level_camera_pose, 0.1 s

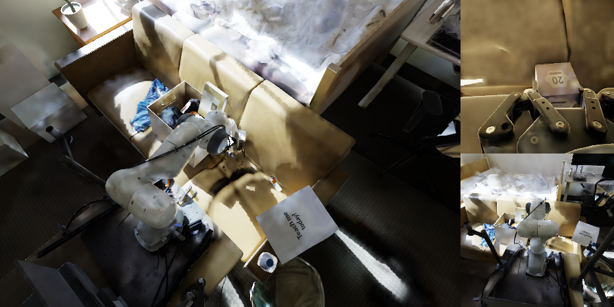R 39 1369 741, 15 99 8, -64 3 77, 57. Camera 1056, 0 89 45, 100 0 0
R510842435515599508436503577057

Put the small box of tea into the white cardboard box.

R509841435514599509436503577057
